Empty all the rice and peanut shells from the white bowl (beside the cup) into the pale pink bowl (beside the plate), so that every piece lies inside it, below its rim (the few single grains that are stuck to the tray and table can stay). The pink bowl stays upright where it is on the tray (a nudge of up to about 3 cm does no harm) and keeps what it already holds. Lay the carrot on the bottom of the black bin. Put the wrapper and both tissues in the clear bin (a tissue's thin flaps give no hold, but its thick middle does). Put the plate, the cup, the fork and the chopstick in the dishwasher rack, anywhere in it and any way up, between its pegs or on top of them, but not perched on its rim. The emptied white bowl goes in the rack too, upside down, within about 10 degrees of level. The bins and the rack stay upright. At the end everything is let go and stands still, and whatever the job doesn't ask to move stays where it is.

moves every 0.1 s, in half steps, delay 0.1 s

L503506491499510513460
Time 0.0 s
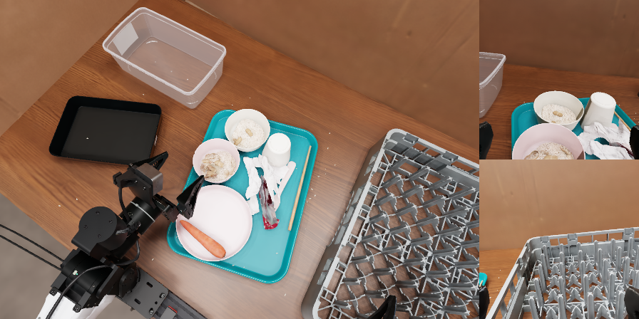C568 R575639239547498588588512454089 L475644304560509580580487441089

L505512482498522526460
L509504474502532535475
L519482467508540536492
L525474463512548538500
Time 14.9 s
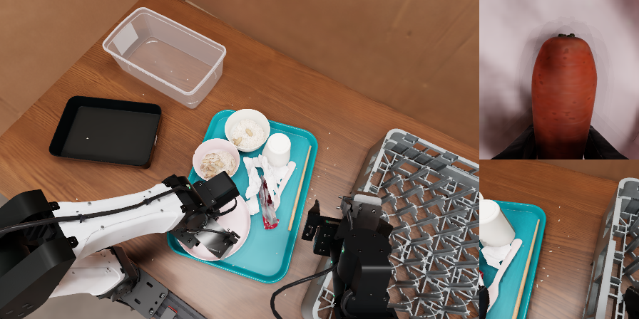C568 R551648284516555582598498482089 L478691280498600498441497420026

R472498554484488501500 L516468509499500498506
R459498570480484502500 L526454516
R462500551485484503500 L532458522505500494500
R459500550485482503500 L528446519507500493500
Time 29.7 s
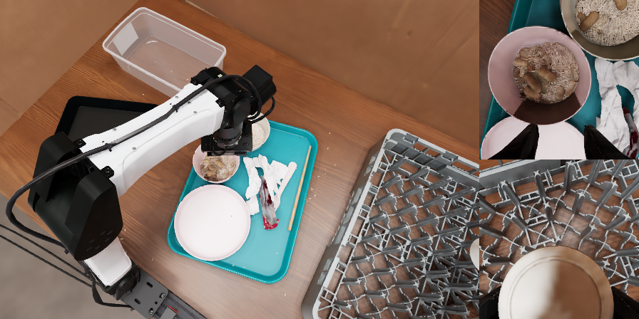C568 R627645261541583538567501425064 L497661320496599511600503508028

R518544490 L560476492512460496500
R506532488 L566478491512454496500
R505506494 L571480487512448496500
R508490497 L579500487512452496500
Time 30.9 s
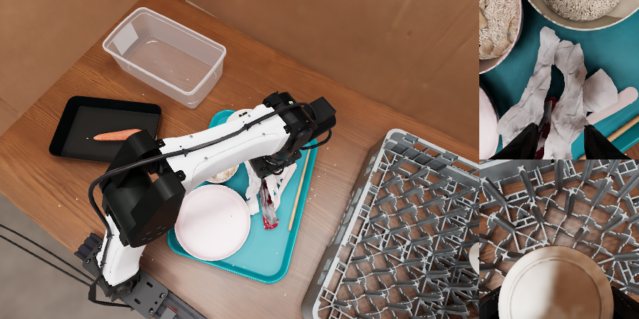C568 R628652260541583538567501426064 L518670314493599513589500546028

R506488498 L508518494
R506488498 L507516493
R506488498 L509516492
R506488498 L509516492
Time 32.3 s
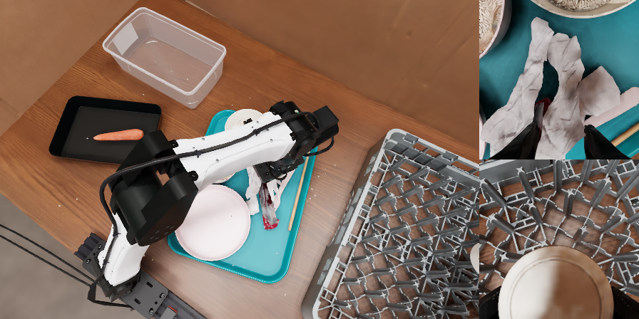C568 R628651259541583538567501425064 L520674313492599514589501546028

R502490499
R502490499
R502490499
R502490499
R502492499
R500490500
R500492500
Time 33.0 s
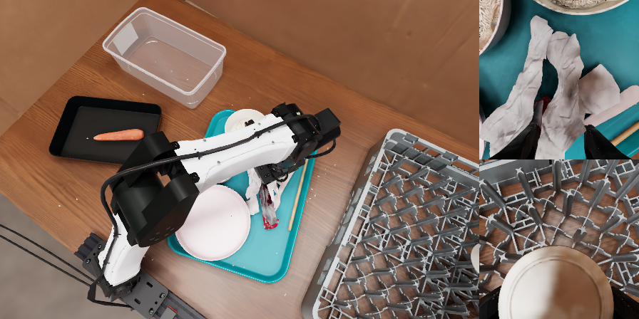C568 R629651259541583538566501425064 L520674313492599515589501546028

R500492500
R500492500
R500492500
R500492500
R500492500
R500492500
R500492500
R500492500
R500520500 L500518500
R499550503 L501534502
R494572499 L498548501
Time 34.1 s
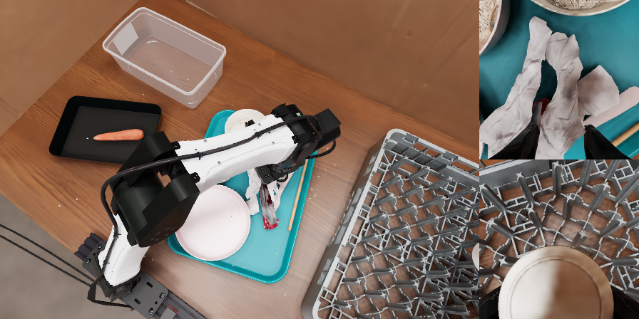C568 R630653260543581540567501425064 L520676313492598515589500546028

R492580496 L496554501
R493576497 L494548502
R493584497493500507500 L493542505
R486590490489500512500 L495532506
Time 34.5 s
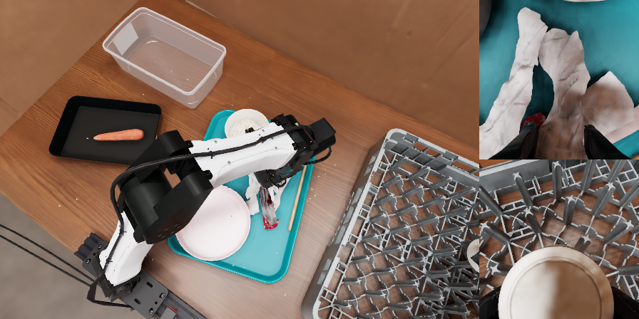C568 R631657261547576544567502426064 L520685313492599515589501546028

R484594487486502515500 L495524506
R485582486485502513523 L495514506500502500495
R484576484485502513523 L496506505500502500495
R488564486486502512512 L498502504500502500492
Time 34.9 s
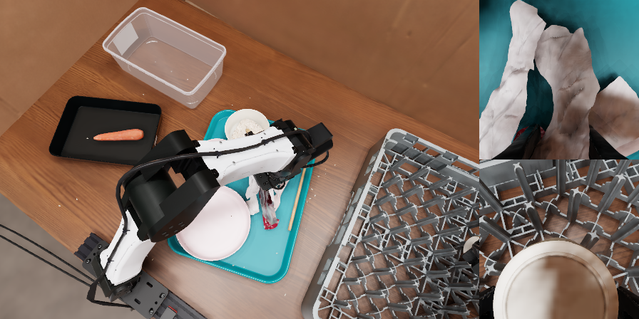C568 R629664261544579543567503426087 L520687313491599515589501546024

R495540493490502507500 L498500504500502500492
R497532495492502506500 L498502504500502500492
R497532495492502506500 L498500504500502500492
R497532495492502506500 L498500504500502500493
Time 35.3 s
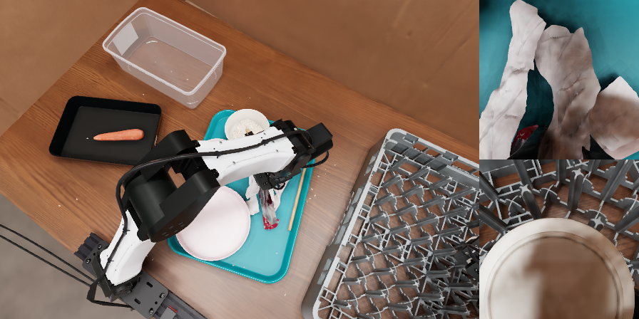C568 R629665260543580543567503426087 L520687313491599515589501546012

R497532495492502506500 L498500504500502500495
R497532495492502506500 L498500504500502500495
R498526497493502505500 L498500504500502500495
R499516496 L498500504500502500495
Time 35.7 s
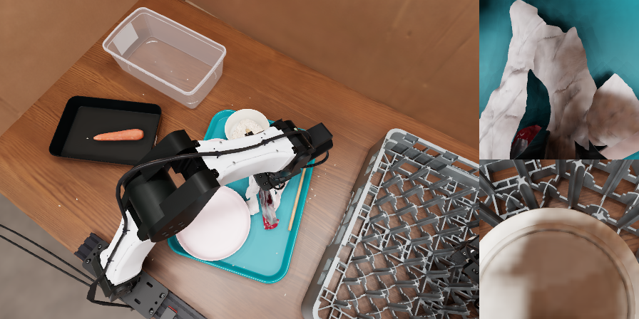C568 R628669260542581541567503426087 L520687313491599515589501546009

R501506497 L498500504500502500506
R492476491 L502486506
R484448484 L504470509
R483414483 L512456514
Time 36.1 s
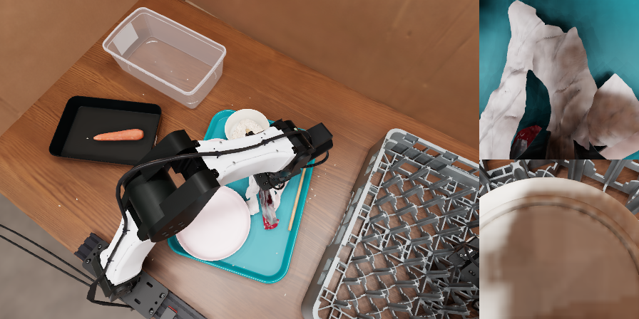C568 R627669258539584538567503426087 L519687312490599514589503545009

R492408491504502492500 L519456516504498495500
R492380503511500485500 L524420510504498492500
R480362502511500485500 L519386499504498495500
R461378517508496487495 L520376508508498490500
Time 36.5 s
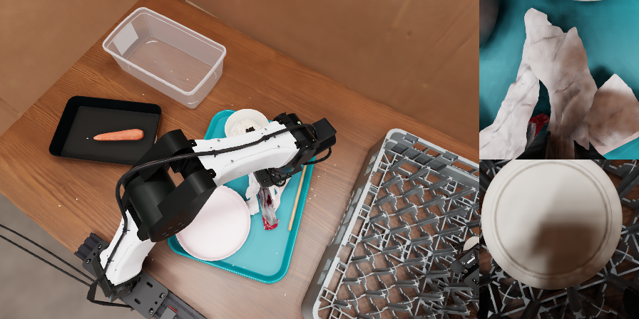C568 R621661253536587534567502425087 L519680312486598512589508544009

R448400544506490488495 L520380518511496485500
R440434551504488492492 L511390519511496485500
R437456549502490496492 L497404531513496484500
R438458548502490496492 L481416547516492481500
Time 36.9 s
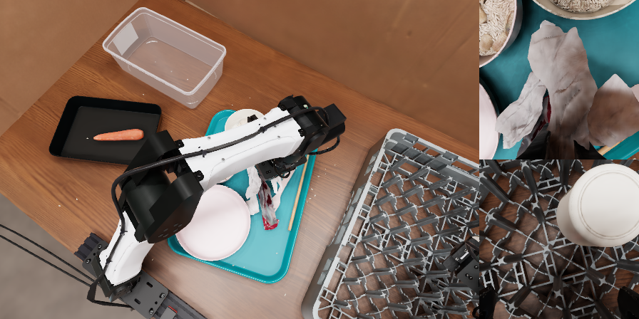C568 R610654258533588535573500431076 L519669313487598513589506545009

R434456553504490495492 L467422557517492483500
R455454544507496493492 L470434545515494487500
R455458544507496495492 L463448545515496490500
R449460545505496497492 L456458550513496491500
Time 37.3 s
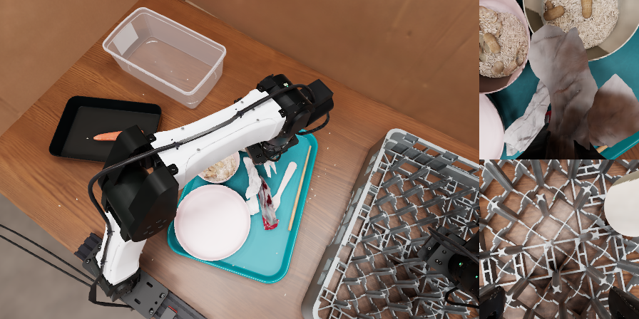C568 R599654264529590534577499437064 L514662321491598518587499549009

R435464554505492497492 L443460559513494491500
R451468546505494497492 L455458548513496491500
R452476543502496499492 L456456545514498493500
R447482546500496500492 L455456548514498493500
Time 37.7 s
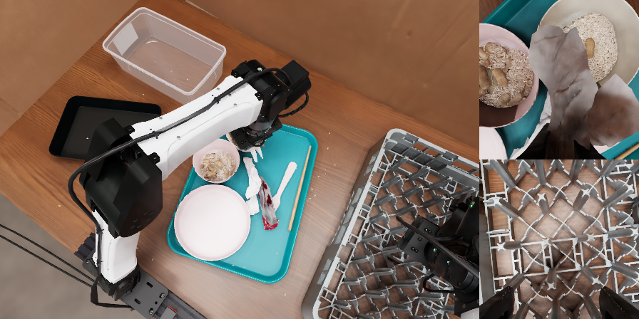C568 R589652269526590534581498442051 L506661330493597521585495552009

R432486557501492502492 L445456558516496491500
R449484545503494501492 L454458546514498493500
R450484544501496502492 L453456545514498493500
R444484549501494502492 L455456548514498493500
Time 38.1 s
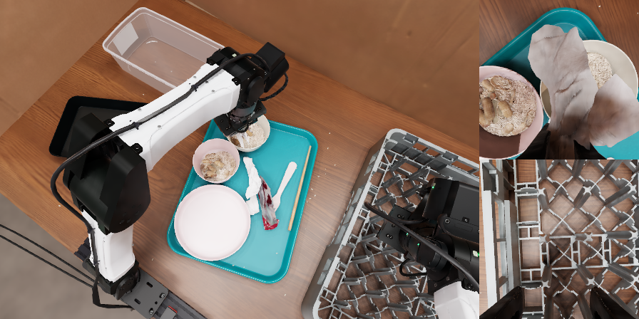C568 R579653275522592532585498447039 L499660338494596526584491554009

R431486558501492502492 L445454558516496491500
R444486546501494502492 L455456544514498493500
R446486545501496502492 L456456542514498493500
R442484550501494502492 L456454545514498493500
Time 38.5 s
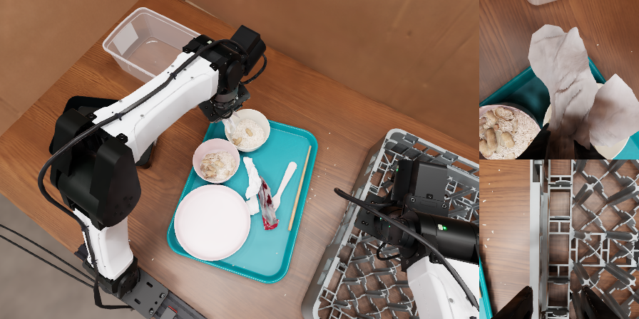C568 R569654281517594530588499453027 L491658347495595530582487556009

R428486557499492503492 L448454555516496491500
R444488546501494502495 L460456545513498491500
R444488546501494502500 L463454545513500491500
R438488548499494503500 L465450551515500490500
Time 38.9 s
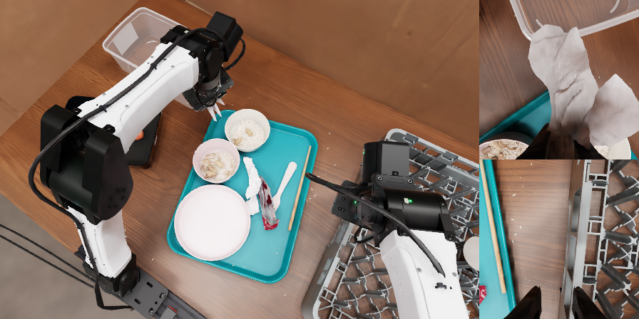C568 R559655287514595527591498459019 L482658354494594533579485559009

R424488555501490504500 L460446565518498487500
R439490545502494503500 L471448557518500487500
R445498540502494503500 L472452558515500487500
R445506540502494506500 L469456560514500488500
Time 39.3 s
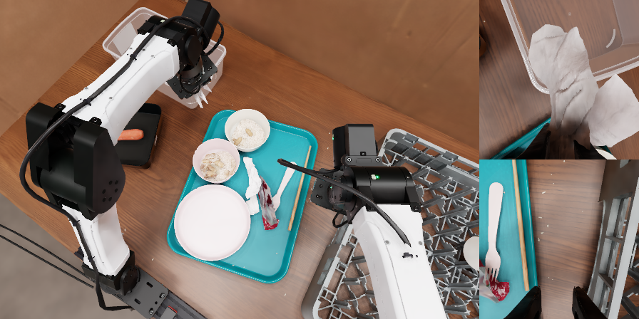C568 R549656293511596525593498464019 L473655362495593538577480560009

R438516543499490506500 L460456572517498486500
R448510531499492506500 L473468555512500489500
R461524525502496506500 L473472553512500489500
R470538520506500505500 L472468561513500491500
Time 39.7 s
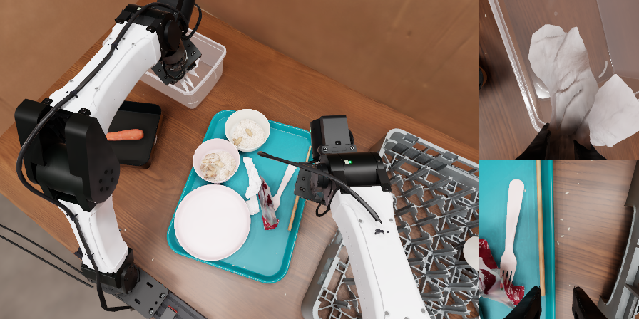C568 R543661297509597523595498469019 L466652371496591542575475562009

R472560519505502504500 L460464572516498489500
R474560498495500503500 L471466557513500491500
R481570494493500505500 L472470554513500491500
R486574497 L473470560515500490500
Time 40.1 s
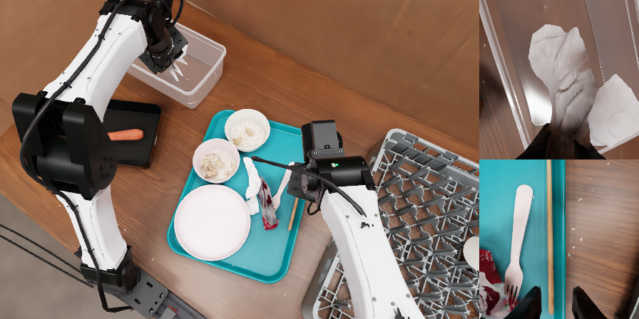C568 R541668300509596526595500469019 L458651379496589546572471563009

R487588495 L461470571516500489500
R488576489495502503500 L467472557513500491500
R488548489494502502500 L468472559513500491500
R487518495 L467470564515500490500
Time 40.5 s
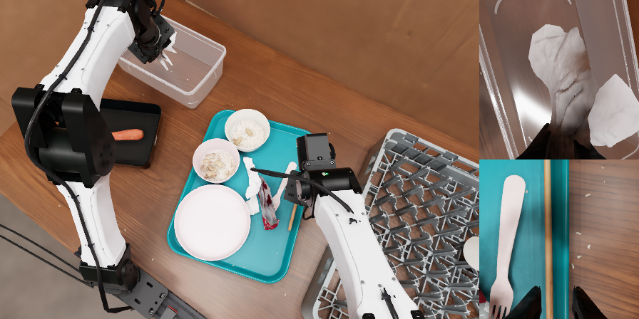C568 R541680299509596525595500469019 L450651388496587549570467564009

R487504502 L458472573516498489500
R487504502 L469474553513500491500
R487504502 L470486552515500490500
R487504502 L472492558516500489500
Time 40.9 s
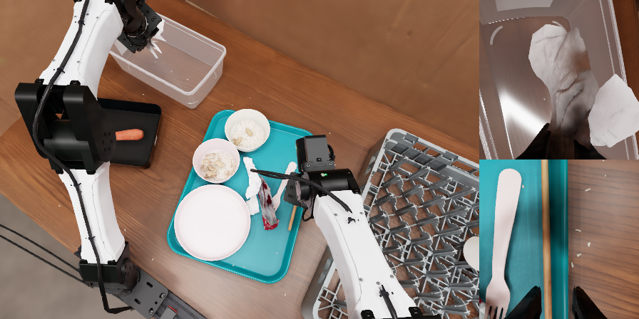C568 R541680299509596525595500468019 L443652397496585553567462564009

R487504502 L475494559516500489500
R487504502 L476518550507500493500
R488504501 L485534545501502494500
R494504502 L496534539501504494500
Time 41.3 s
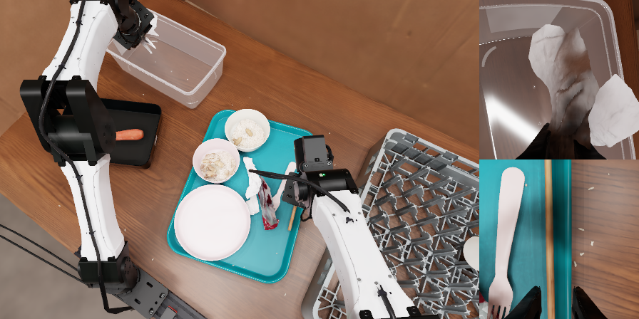C568 R540680299508597525595500468019 L437657405497583556564459565009

R497502502 L501546529498504494500
L503548525498504494500
L504548527501504494500
L505528525504504495500
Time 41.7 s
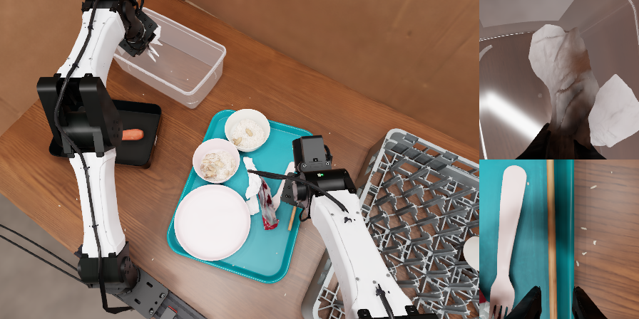C568 R539680299508597525595500468019 L437671407498586551565463567009

L505522521503502493500
L505514521504502495500
L504512524504502495500
L504508524505502494500
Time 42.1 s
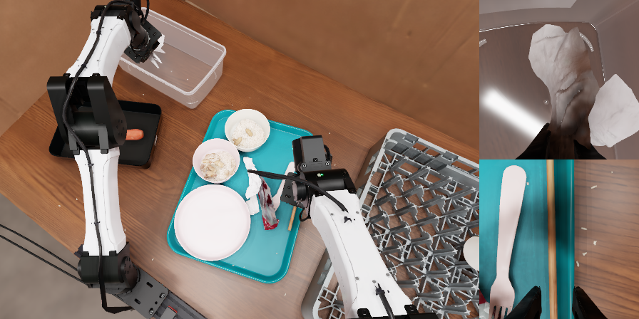C568 R539680299508597525595500468019 L437678408498588548565465568009

L505502521505502494500
L504496519505502494500
L505492521507502495500
L504492519507502495500
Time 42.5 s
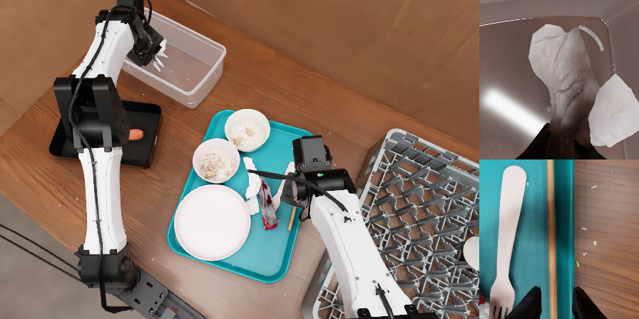C568 R539680299508597525595500468019 L437682409498588547565465568009

L505494518505502494500
L505494518505502494500
L504488517507502495500
L505484514507502495500
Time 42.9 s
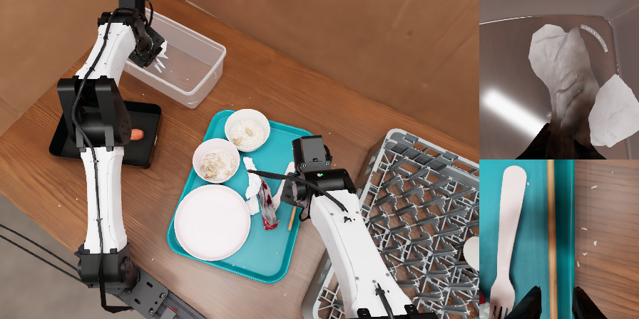C568 R539680299508597525595500468019 L437685409498589546565466568009

L503480515507502495500
L505480514507502495500
L505478514507502495500
L505480514507502495500
L505478514507502495500
L505480514507502495500
L505480514507502495500
L505480514507502495500
L505478514507502495500
L505478514507502495500
L504482512507502495500
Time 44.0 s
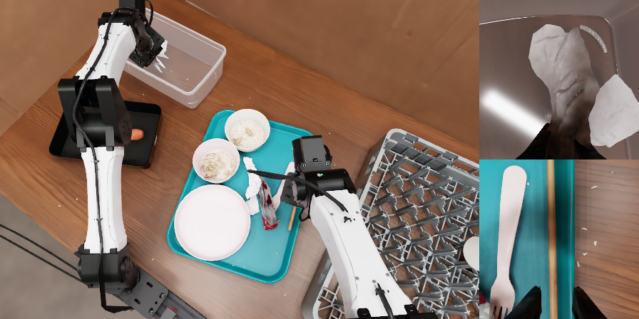C568 R539680299508597525595500468019 L437684410498588547565465568009

L504486509504502495500
L504486509504502495500
L503488508504502495500
L502488506
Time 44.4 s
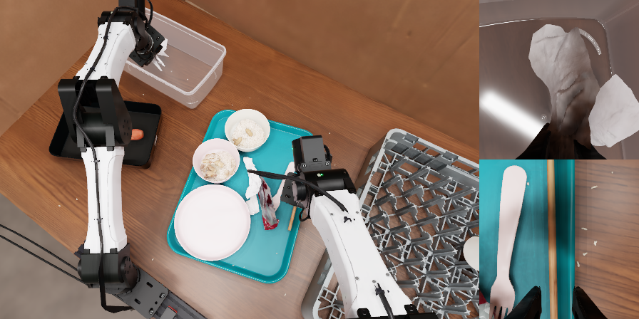C568 R539680299508597525595500468019 L437684410499588548565464567009

L502490506
L502488506
L502490506
L502490506
L502490506
L503490505
L502488506
L502490506
L502488506
R498516501 L502488506
R497532499501498502500 L502488506
R497544492 L502488506
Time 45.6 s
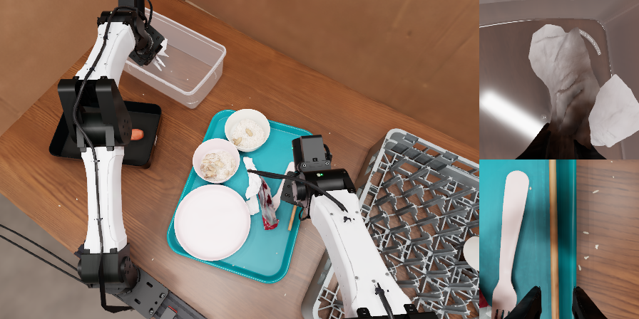C568 R539681302508596528595502468019 L437684410499588548565464567009

R498554477493496500500 L502490506
R499558471487496499500 L503490505
R501546470487496499500 L502492503
R501536473489496498500 L502492503
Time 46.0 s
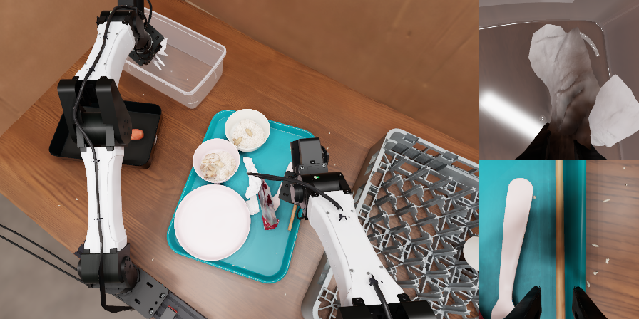C568 R539686302507596528595502468019 L437683411499588548565464567009

R500530476492496498500 L502492503
R500532476492496498500 L502492503
R501536473492498498500 L502492503
R501538470489498498500 L502492503
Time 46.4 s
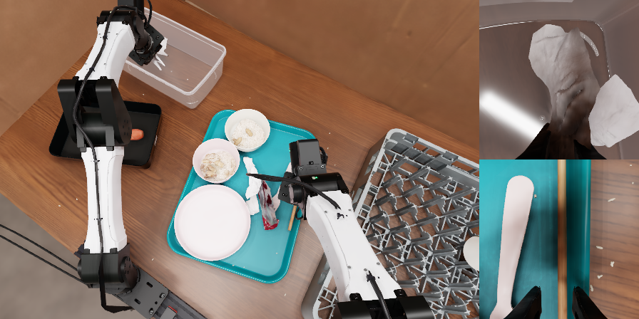C568 R538687302507595529595503469019 L437683411499588548565464567009

R501538470489498498500 L502492503
R501538473492498498500 L502492503
R501536473492498498500 L502492503
R502532472489498498500 L502492503
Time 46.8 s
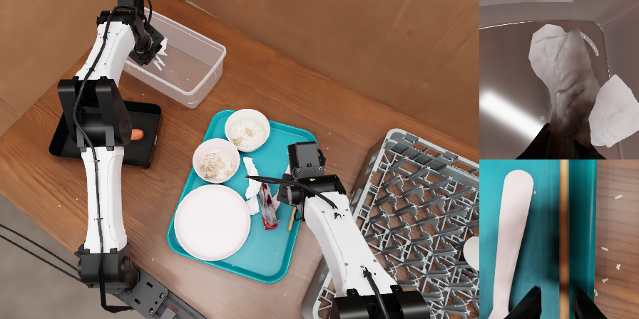C568 R538689302507595529595503469019 L437683411499588548565464567009

R502528472489498498500 L502492503
R503524473492498498500 L502492503
R502520474492498498500 L501492504
R502520474492498498500 L499494503
